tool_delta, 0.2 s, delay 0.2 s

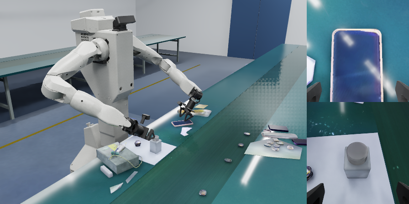R -32 755 1490, 51 60 61, 77 -1 -63, 84. L 231 854 1981, -49 86 -14, -29 0 96, 88. Camera 904, 0 34 94, 100 0 0

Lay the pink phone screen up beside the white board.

R500499500500500500501 L494499500500498500501
